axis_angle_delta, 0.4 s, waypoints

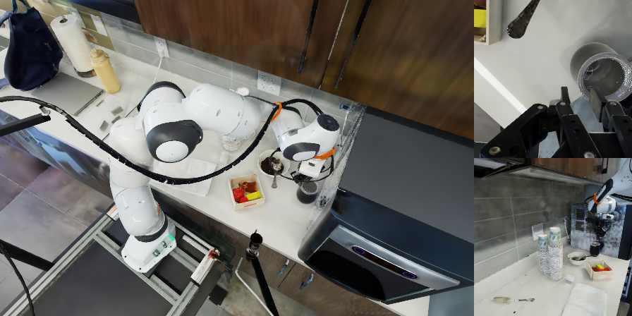R 447 -401 178, -1 0 -100, 83 -56 -1, 29. Camera -139 -475 1106, 47 31 -82, 56 -83 0

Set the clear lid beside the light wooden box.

position: 0.7 -1.0 -0.2; rotation: -0.05 -0.17 -0.98 2.1; gripper: 3.0
